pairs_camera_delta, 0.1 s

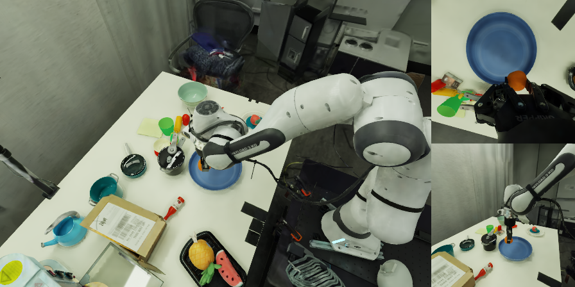R -48 89 949, -6 58 82, 10 82 -57, 46. Camera 955, 0 -56 -83

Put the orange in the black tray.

position x=+16 y=+26 z=-25 rotation rx=+0.4 ry=-2.0 rz=-2.2 grip=-40
